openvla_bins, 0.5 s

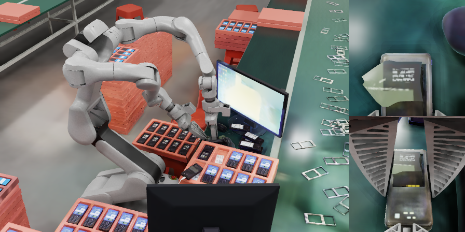R 157 111 2046, 72 64 27, -18 55 -82, 7. L 219 118 2035, 16 83 53, -19 55 -81, 45. Camera 1266, 0 -83 -56

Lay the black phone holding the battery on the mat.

128 127 128 128 128 128 0 128 128 128 128 126 128 136
